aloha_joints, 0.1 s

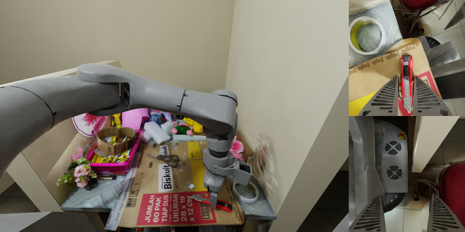R joints -165 1 8 -142 1 -42 7, -201 -270 -166, 34 0 -94, 0 -100 0, 119. L joints -7 3 102 -107 -52 74 -35, 70 -107 37, 0 -2 -100, -92 40 -1, 36. Base. Camera -249 22 567, 89 1 -46, -2 -100 -5
[-0.127, 0.045, 1.778, -1.864, -0.907, 1.291, -0.609, 0.30, -2.872, 0.015, 0.137, -2.485, 0.016, -0.733, 0.131, 0.99, 0.000, 0.000, 0.000]

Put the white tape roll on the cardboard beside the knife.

[-0.129, 0.043, 1.778, -1.860, -0.911, 1.292, -0.607, 0.32, -2.872, 0.015, 0.137, -2.485, 0.016, -0.733, 0.131, 0.99, 0.000, 0.000, 0.000]
